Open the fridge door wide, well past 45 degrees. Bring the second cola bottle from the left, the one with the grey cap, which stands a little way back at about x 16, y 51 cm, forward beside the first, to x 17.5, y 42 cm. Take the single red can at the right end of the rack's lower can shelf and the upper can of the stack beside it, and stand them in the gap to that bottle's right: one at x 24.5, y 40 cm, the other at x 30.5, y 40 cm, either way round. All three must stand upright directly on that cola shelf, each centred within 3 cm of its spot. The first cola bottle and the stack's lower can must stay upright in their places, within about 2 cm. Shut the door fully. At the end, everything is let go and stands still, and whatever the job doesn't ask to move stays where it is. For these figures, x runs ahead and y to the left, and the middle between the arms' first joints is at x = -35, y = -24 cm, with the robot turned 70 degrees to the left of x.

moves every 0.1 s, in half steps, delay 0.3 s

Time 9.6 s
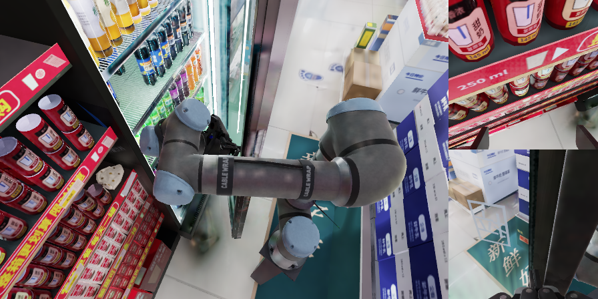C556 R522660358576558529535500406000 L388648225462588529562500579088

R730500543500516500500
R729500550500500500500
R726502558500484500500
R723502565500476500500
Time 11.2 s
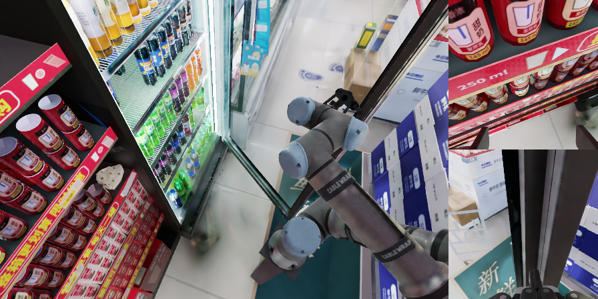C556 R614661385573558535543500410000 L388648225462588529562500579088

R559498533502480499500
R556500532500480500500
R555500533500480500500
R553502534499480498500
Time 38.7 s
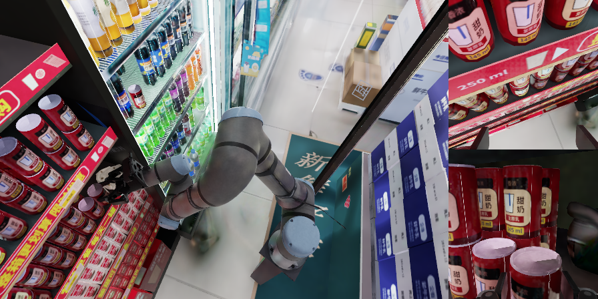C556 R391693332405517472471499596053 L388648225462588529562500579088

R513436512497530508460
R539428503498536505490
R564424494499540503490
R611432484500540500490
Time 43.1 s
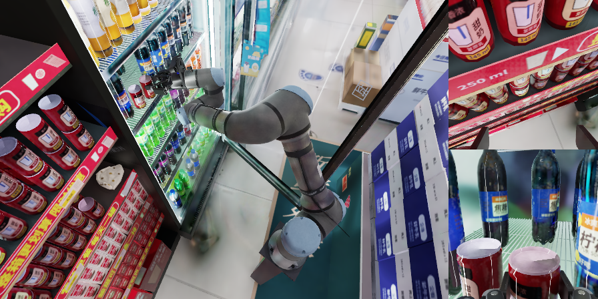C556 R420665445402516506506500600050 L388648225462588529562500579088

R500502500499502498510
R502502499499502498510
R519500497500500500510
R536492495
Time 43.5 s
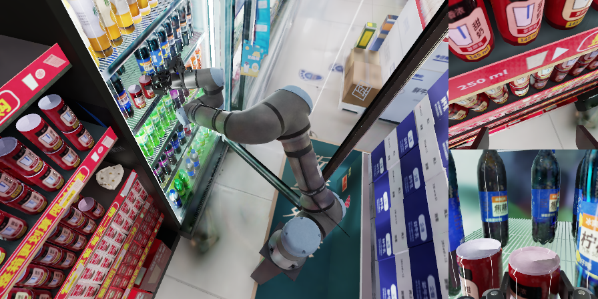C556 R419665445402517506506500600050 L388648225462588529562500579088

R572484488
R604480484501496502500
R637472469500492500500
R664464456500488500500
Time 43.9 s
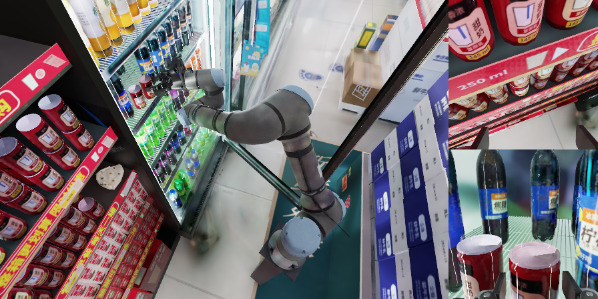C556 R421666445402517506507500600059 L388648225462588529562500579088

R662460448500484500500
R655460442500482500500
R626464448500484500500
R600470454502486499500
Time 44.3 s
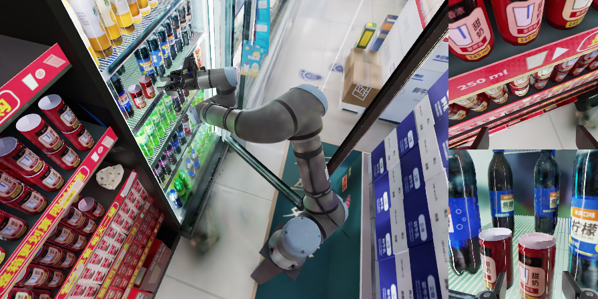C556 R435664442402517504504500600059 L388648225462588529562500579088

R571476464503490501500
R550480475503492501500
R532486484
R520490490
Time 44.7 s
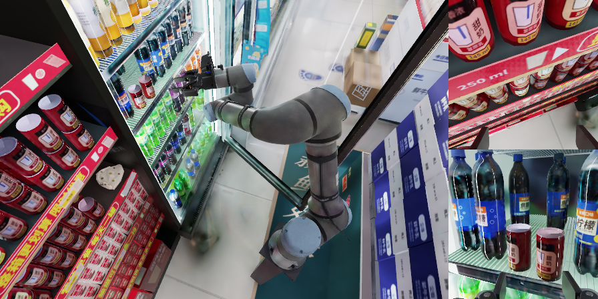C556 R451660435402518497497501600059 L388648225462588529562500579088

R511492495
R507494496
R505494497
R504496498
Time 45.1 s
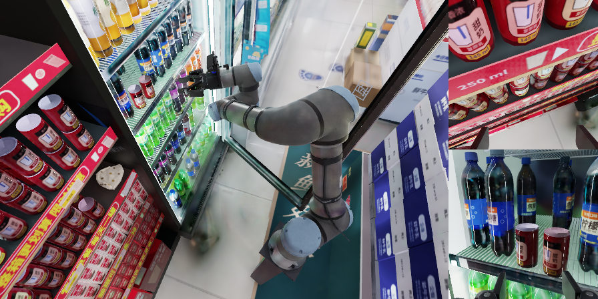C556 R455659433402518495495500600059 L388648225462588529562500579088

R502496499
hold
hold
hold
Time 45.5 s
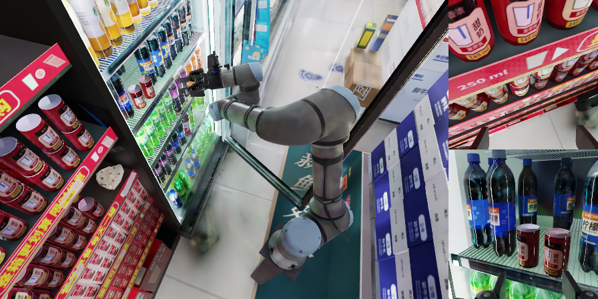C556 R456658433402518494494500600059 L388648225462588529562500579088

hold
R521496496496506497492
R541492493496510496492
R585484482492522488474
R622476472487532484474
R660466462484540481461
R687460453479546481465
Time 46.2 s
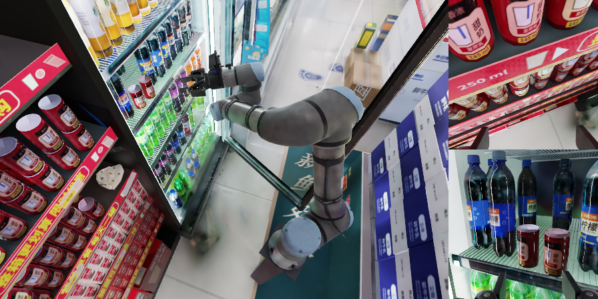C556 R458657432402518496496500600057 L388648225462588529562500579088

R703456445474548484463
R714454439470550488472
R715452434466550495475
R717450429463548498484
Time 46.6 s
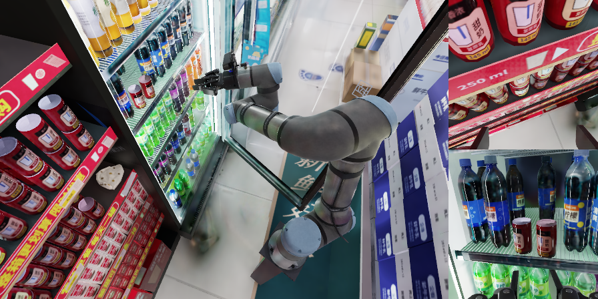C556 R476653428404525509511506599029 L388648225462588529562500579088

R715448425460548505488
R714446421458546510494
R713446420456546515500
R711444416455546518500
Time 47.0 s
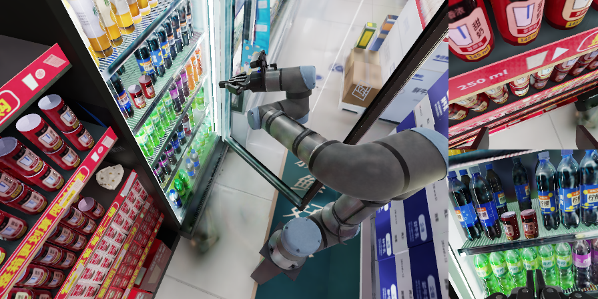C556 R501647421408530525532518593004 L388648225462588529562500579088

R711444416454546519500
R711442416454546521500
R710442414454546521500
R710442414454546521500
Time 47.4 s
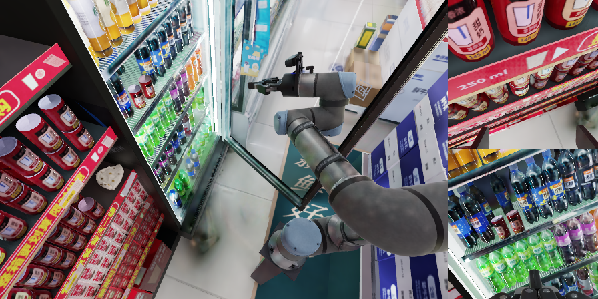C556 R527640412413531537547536581000 L388648225462588529562500579088

R710440414454546521500
R708438415454544521500
R709438417455544523500
R711438416455544523500
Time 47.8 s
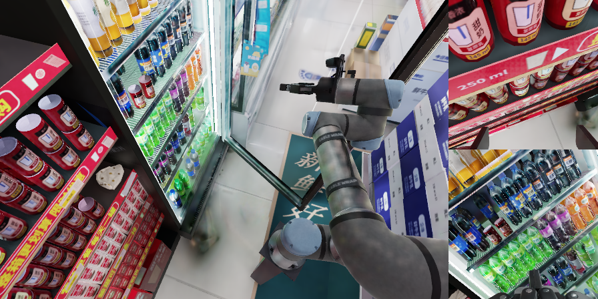C556 R553633402418533547557554562000 L388648225462588529562500579088

R714440423458542523500
R715442430460542522500
R721448445463538523500
R723452457467534523500
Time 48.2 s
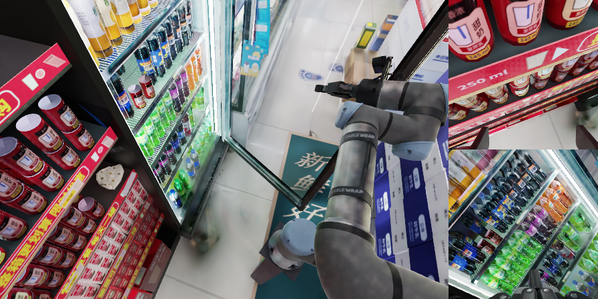C556 R579626393425536555562568539000 L388648225462588529562500579088

R727458475471528523500
R730464489475524522500
R732470502478520522500
R733474513480518523500
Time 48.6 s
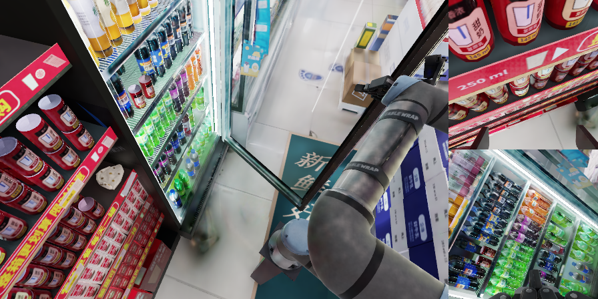C556 R605619386431539561560578517000 L388648225462588529562500579088

R725480530483516520500
R715484544487514518500
R693492566491510513500
R671496586494506510500
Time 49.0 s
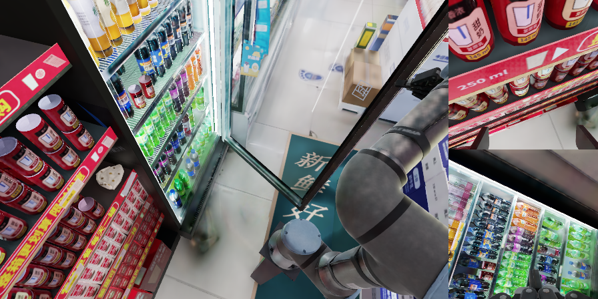C556 R633615386433539564553585504000 L388648225462588529562500579088

R633500599496504506500
R601502608496500506500
R551502611497498508500
R508500610497496508500
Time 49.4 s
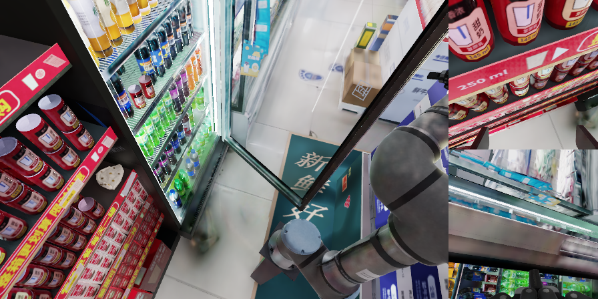C556 R656613393434538565548588498000 L388648225462588529562500579088

R477500597498494510500
R460498585498494510500
R461500565497496508500
R464500549499496507500
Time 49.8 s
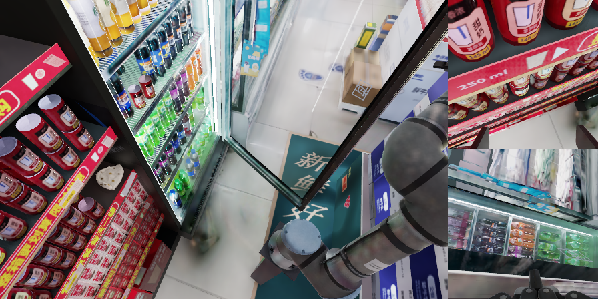C556 R664612406433537564546589497000 L388648225462588529562500579088

R475502530
R484500517
R491500509
R496500504
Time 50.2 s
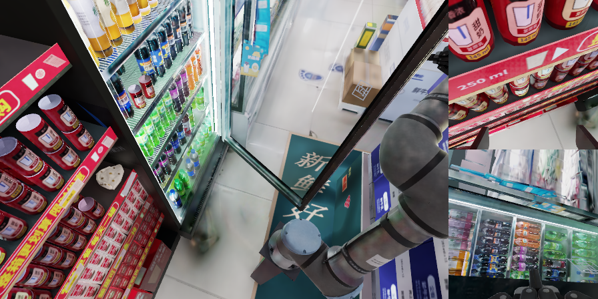C556 R660612415430535563543590497000 L388648225462588529562500579088

R497500504
hold
hold
hold
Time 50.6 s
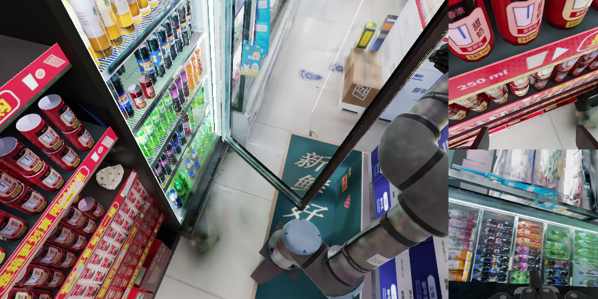C556 R659612416430534562542591498000 L388648225462588529562500579088

R492502493
R483502484
R478500479
R474500475
R469500471499498498500
R465500466
R446500451501492497500
R429500435503490496500
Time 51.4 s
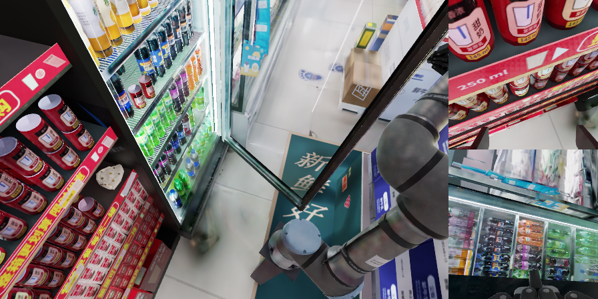C556 R656612414429534562542591498000 L388648225462588529562500579088

R398500413504484494500
R373500394507478492500
R346500381510474488500
R327500370512470487500
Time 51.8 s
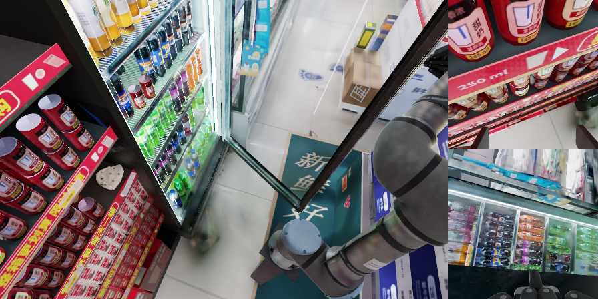C556 R650612409428534561542591499000 L388648225462588529562500579088

R313500368515468486500
R304500368517466485500
R296502375519466484500
R291502379521464483500
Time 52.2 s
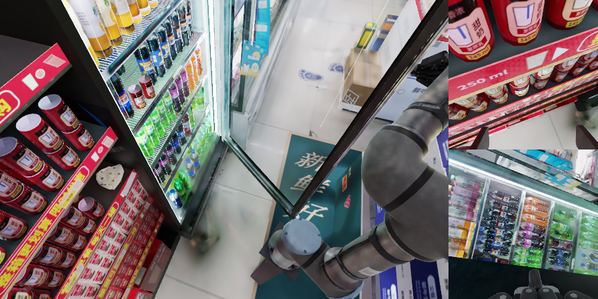C556 R633612396424535555546589507000 L388648225462588529562500579088

R289502387521464483500
R285504393522462482500
R282504401526458480500
R281504407530456480500
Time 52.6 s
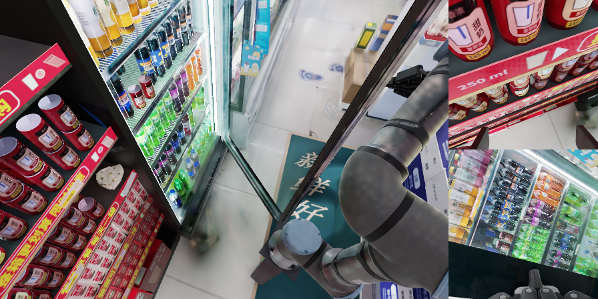C556 R609612381419537546550584520000 L388648225462588529562500579088

R278504415532452479500
R275502423537450479500
R280502432537450479500
R283502439539450480500
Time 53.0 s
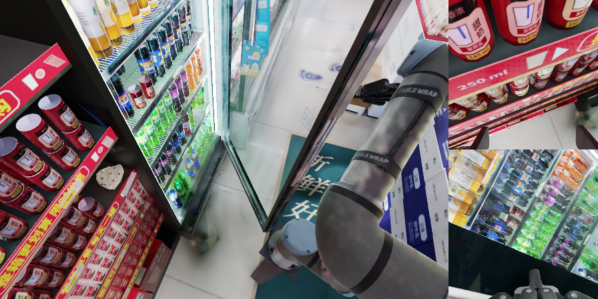C556 R582612369415539536551577537000 L388648225462588529562500579088

R292500448538454481500
R298500454538456483500
R296498460538462486500
R292498466538464487500
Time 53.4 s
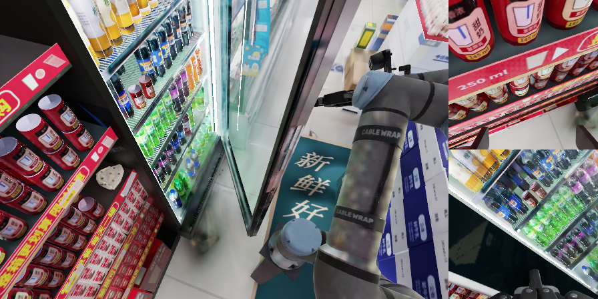C556 R556612361413543524548566558000 L388648225462588529562500579088

R285496474535470489500
R279494479534476492500
R281490487530480494500
R284488493530484496500
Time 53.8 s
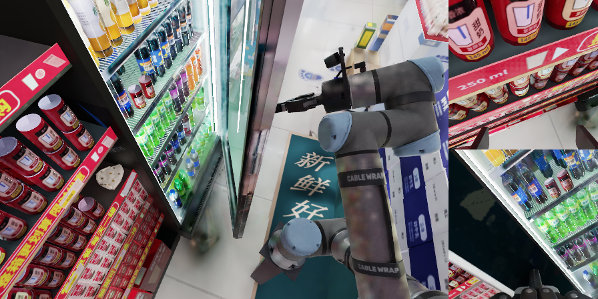C556 R531613357413547515541552575000 L388648225462588529562500579088

R292488500527486495500
R299490505524486495500
R310494509522488495500
R318494513521488494500
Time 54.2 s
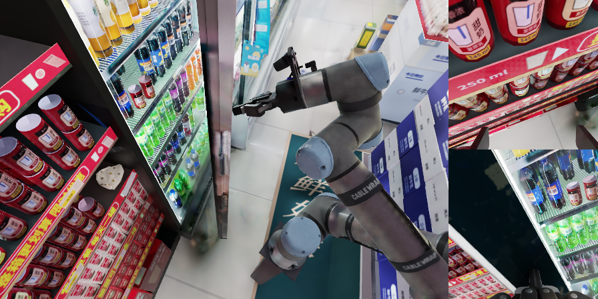C556 R506613355414549513535539585000 L388648225462588529562500579088

R332496518520490495500
R340498520517490494500
R352498523515490495500
R361498526515492495500
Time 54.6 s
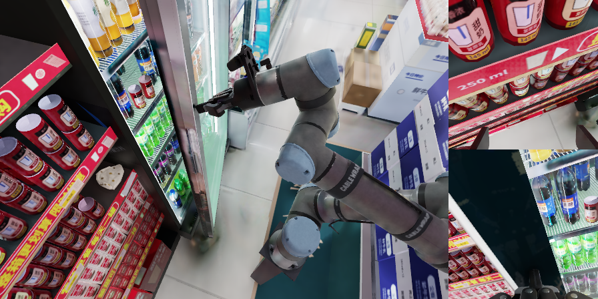C556 R483612357414550513531530590000 L388648225462588529562500579088

R372500526513492495500
R381500526513494495500
R393500527512494496500
R402500527510494497500
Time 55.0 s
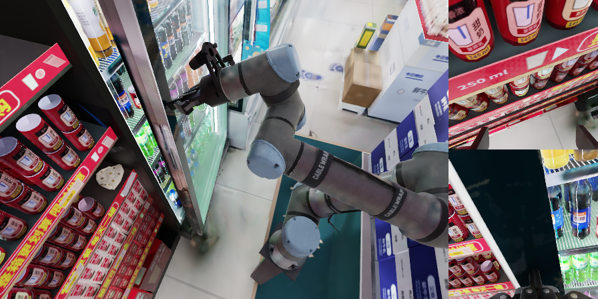C556 R464612359415551513528523593000 L388648225462588529562500579088

R412498526509494495500
R420498524507496496500
R442498518505496497500
R462498513
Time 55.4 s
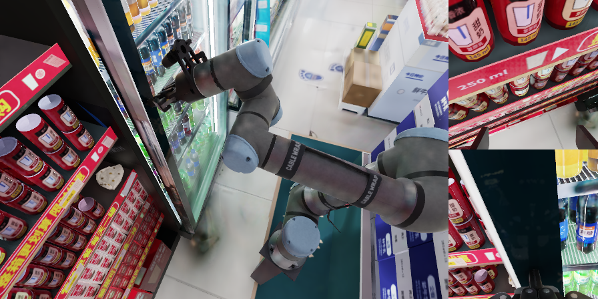C556 R451612362416552513526518595000 L388648225462588529562500579088

R479500508
R489500505
R495498503
hold
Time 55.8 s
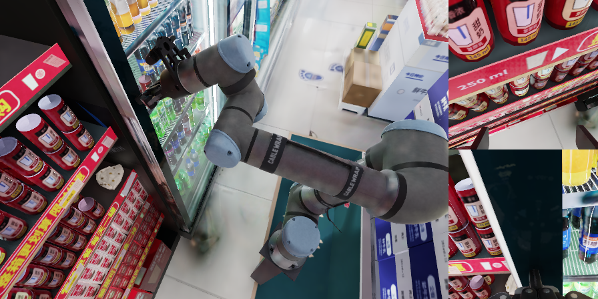C556 R444612364416553513524516596000 L388648225462588529562500579088

hold
hold
hold
R524498495500502500522
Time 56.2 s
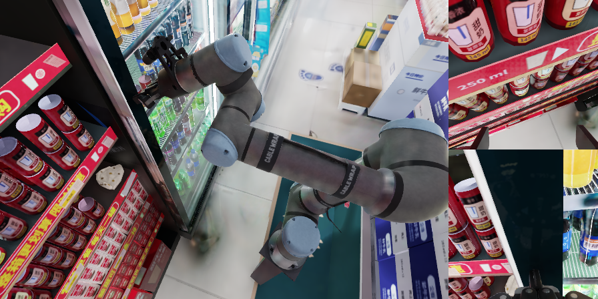C556 R442612365416553512524515596000 L388648225462588529562500579088

R546496490500502500522
R585492482500502500540
R614490474500500500540
R619490474500500500540
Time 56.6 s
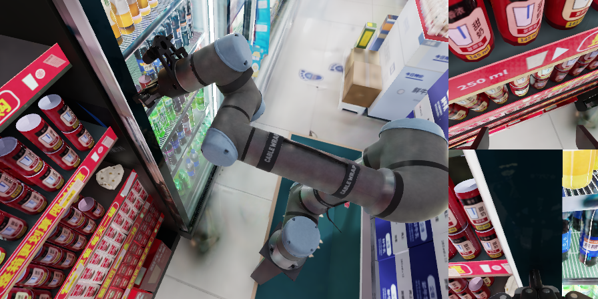C556 R443612365416553513524515596000 L388648225462588529562500579088

R613490475500500500540
R590494479500500500540
R568496484500500500540
R544500489500500500540
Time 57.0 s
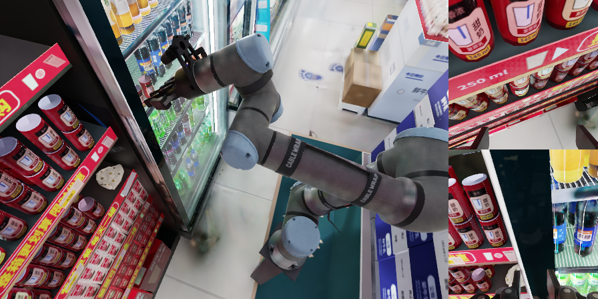C556 R454610362416553513524515596035 L388648225462588529562500579088

R526502494500500500531
R513502495499500498520
R507502496499500498511
R504502498499500498505
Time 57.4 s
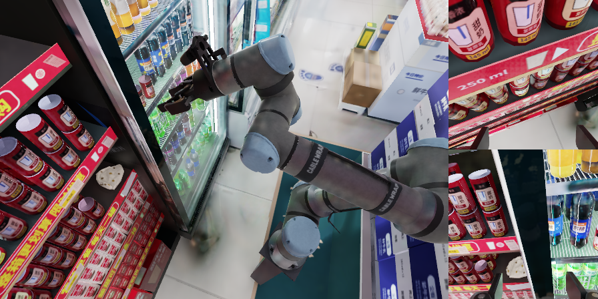C556 R463609360416553513524515596071 L388648225462588529562500579088

hold
hold
hold
hold
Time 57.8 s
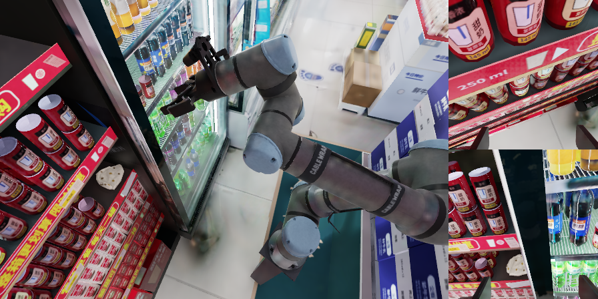C556 R465610360416553513525515596087 L388648225462588529562500579088

hold
hold
hold
hold
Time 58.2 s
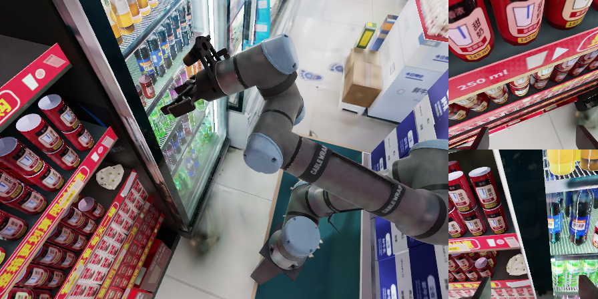C556 R465610360416553513525515596087 L388648225462588529562500579088

hold
hold
hold
hold
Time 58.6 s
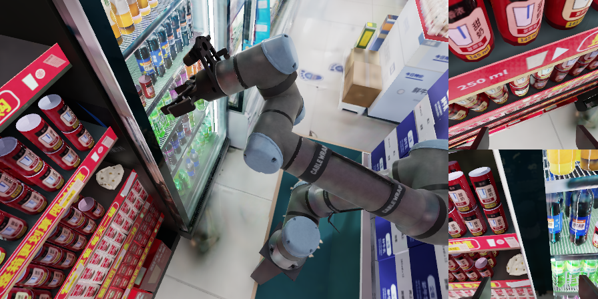C556 R465609360416553513525515596087 L388648225462588529562500579088

hold
hold
hold
hold
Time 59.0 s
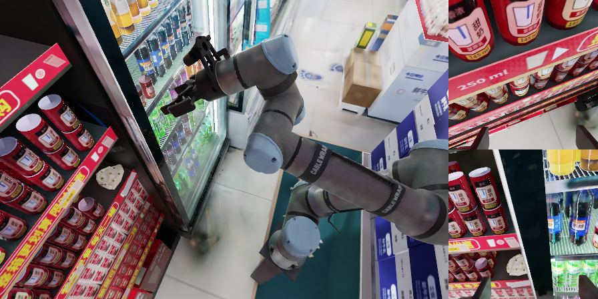C556 R465609360416553513525515596087 L388648225462588529562500579088

done
